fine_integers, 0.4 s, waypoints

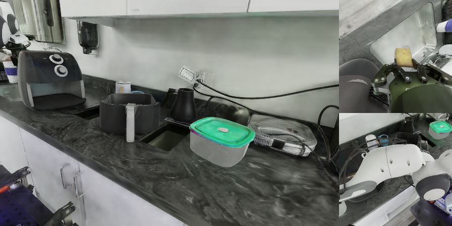R 490 736 176, 20 29 -93, 53 77 36, 57. Camera 6 -535 336, 83 43 -35, 48 -87 8
48988,73617,17619,8937,28489,5255,5691

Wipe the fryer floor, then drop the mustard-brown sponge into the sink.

49294,73578,17690,8846,28386,5281,2401
